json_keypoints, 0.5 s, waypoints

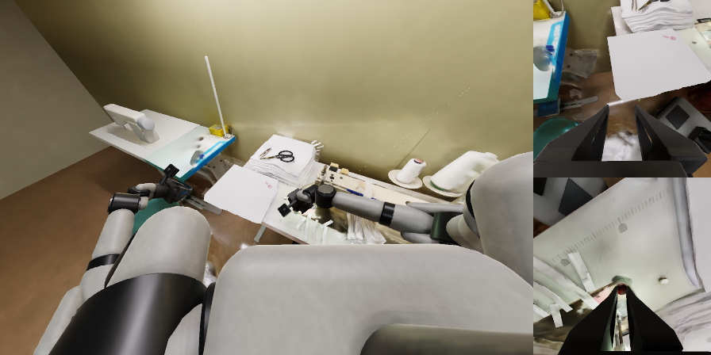R 436 -65 43, 13 9 -99, 82 56 16, 12. L 475 433 148, 58 -44 -68, -61 -79 -1, 39. Base. Camera 63 61 669, 68 2 -74, 0 -100 -2
{"right": {"points": [420.8, -75.4, 161.4, 423.1, -73.7, 40.3, 449.5, -55.7, 45.4]}, "left": {"points": [405.0, 485.5, 229.8, 456.8, 409.4, 147.3, 493.0, 456.5, 148.0]}, "base": [0.0, 0.0, 0.000]}

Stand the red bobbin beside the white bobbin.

{"right": {"points": [461.4, -42.8, 160.5, 465.8, -38.2, 40.3, 481.9, -26.7, 43.0]}, "left": {"points": [405.1, 485.5, 229.5, 456.9, 409.4, 147.0, 493.2, 456.6, 147.7]}, "base": [0.1, 0.5, 0.000]}
